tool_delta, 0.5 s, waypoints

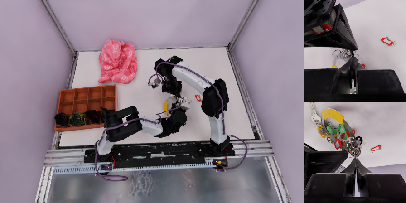R 146 828 470, 13 99 -5, 30 1 95, 3. L 142 841 440, 26 13 96, 94 18 -28, 2. Camera 947, 0 89 47, 100 0 0

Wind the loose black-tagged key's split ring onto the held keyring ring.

R507500504500498500497 L497497502497499497498
